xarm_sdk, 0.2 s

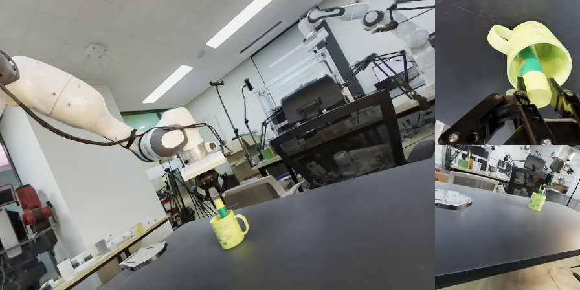R 716 8 139, 16 15 -98, -66 75 1, 30. Camera 177 -497 281, 80 59 5, 55 -71 -44
arm.set_servo_cartesian([716.5, 7.7, 139.5, 179.4, 12.5, -138.8])
arm.set_gripper_position(288)

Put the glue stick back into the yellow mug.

arm.set_servo_cartesian([720.4, 7.2, 124.5, 180.1, 13.7, -138.6])
arm.set_gripper_position(0)
